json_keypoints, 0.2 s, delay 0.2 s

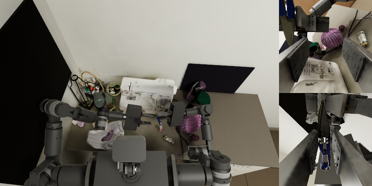R 332 -154 287, -24 94 22, -50 8 -86, 17. L 333 -102 238, 0 -95 -30, -57 25 -79, 44. Camera -88 -33 1230, 53 0 -85, -1 -100 0
{"right": {"points": [361.1, -267.7, 259.9, 341.3, -155.9, 302.9, 322.6, -153.1, 270.8]}, "left": {"points": [333.4, 12.5, 274.2, 315.0, -94.0, 213.0, 351.2, -109.9, 263.2]}}

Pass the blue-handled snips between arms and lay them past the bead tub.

{"right": {"points": [361.2, -267.9, 259.8, 337.0, -155.4, 295.4, 327.0, -153.9, 278.1]}, "left": {"points": [324.4, 31.8, 296.0, 300.7, -81.9, 252.0, 333.8, -91.6, 305.8]}}
